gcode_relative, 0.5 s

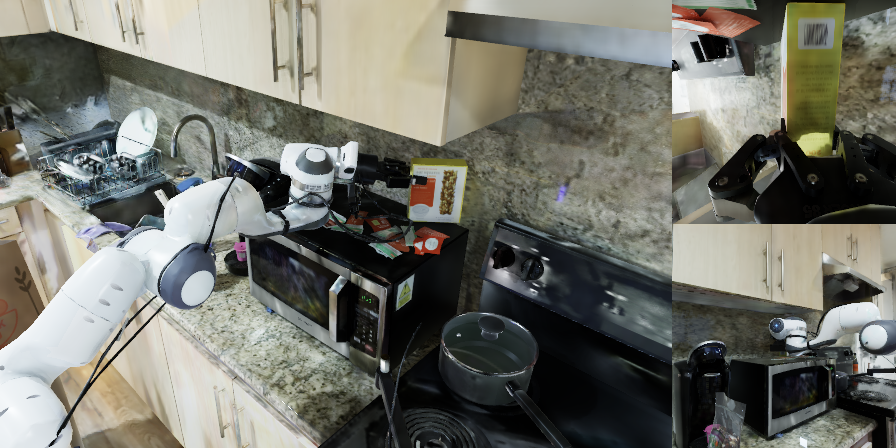R 838 -434 408, 39 -91 -14, 92 40 0, 48. Camera -332 -715 925, 80 35 -48, 40 -92 0

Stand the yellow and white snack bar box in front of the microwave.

G91 G1 X-11.2 Y4.1 Z25.6 A0.0 B0.0 C0.0 S7.8
